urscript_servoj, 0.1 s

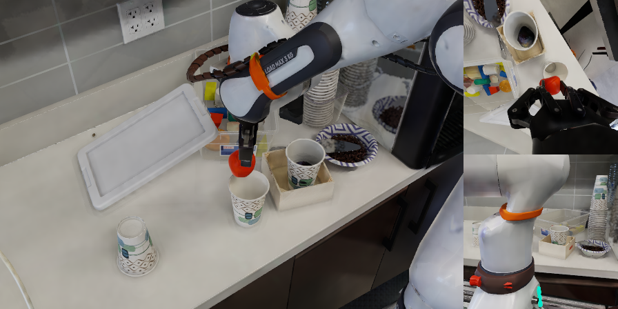R joints 18 -3 -8 -143 1 140 -44, 452 92 182, -1 1 -100, -80 60 2, 40. Camera -212 526 1021, 59 -35 -73, -51 -86 0
servoj([0.3213, -0.0453, -0.1465, -2.5019, 0.0256, 2.4406, -0.7671])
rq_move(141)

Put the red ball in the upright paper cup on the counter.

servoj([0.3263, -0.1202, -0.1323, -2.5796, -0.0118, 2.4560, -0.7092])
rq_move(250)
